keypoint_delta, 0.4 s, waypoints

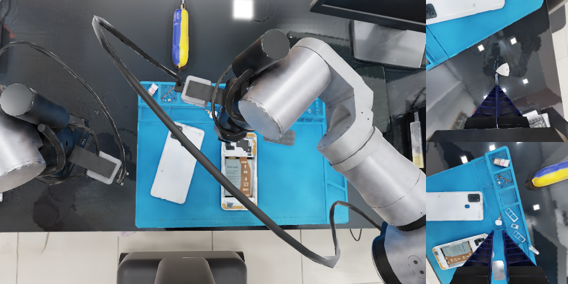R 89 656 125, -24 97 6, 26 0 96, 20. L -188 664 40, 11 99 -5, -41 0 -91, 4. Camera 693, 11 99 10, 99 -11 0

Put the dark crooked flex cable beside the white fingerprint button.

R539493477490500509517500518 L521485511504501505500501497
